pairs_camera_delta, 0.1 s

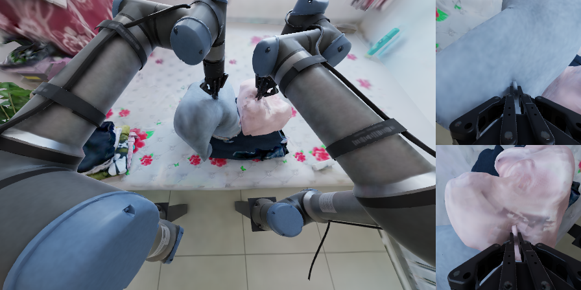R 199 -234 589, -12 39 91, 51 81 -29, 9. L -13 -225 553, 0 40 92, 77 -59 25, 9. Camera 761, 3 -40 -92

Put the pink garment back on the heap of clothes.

R: position x=+0 y=+0 z=+0 rotation rx=+0.1 ry=-0.1 rz=+0.0 grip=-9 | L: position x=+3 y=+3 z=+9 rotation rx=-0.2 ry=+0.5 rz=-0.3 grip=-9
